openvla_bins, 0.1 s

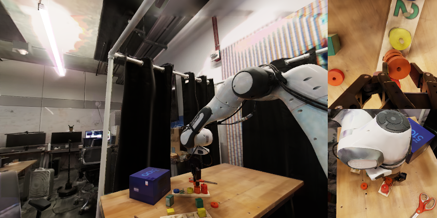R 191 431 778, 4 99 -14, -5 15 99, 35. Camera 392, -4 -99 14

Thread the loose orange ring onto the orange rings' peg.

129 128 128 128 128 128 1
